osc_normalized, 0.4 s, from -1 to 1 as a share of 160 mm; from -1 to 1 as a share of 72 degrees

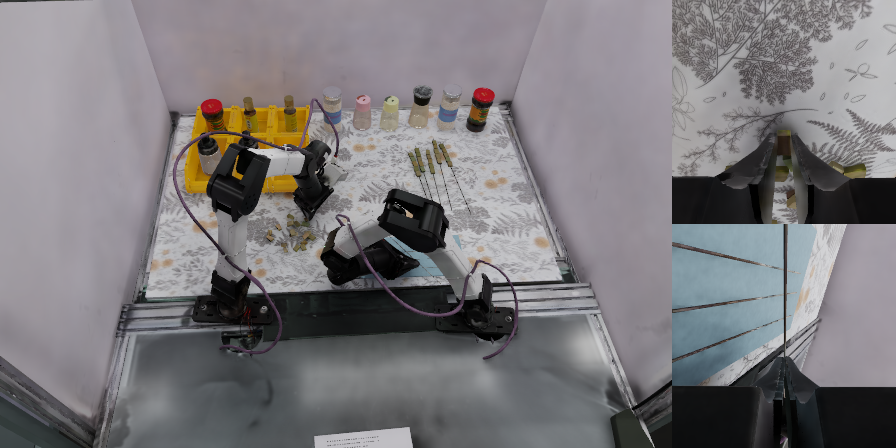R 137 -152 47, 54 -72 -43, 28 -33 90, 1. L 308 133 17, 19 -19 -96, -70 -71 0, 11. Camera -593 17 1155, 61 3 -79, 4 -100 0

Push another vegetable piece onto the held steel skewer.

[0.000, 0.000, 0.000, 0.000, 0.000, 0.000, 1.00, 0.051, -0.334, 0.143, 0.002, -0.009, -0.413, 0.81]
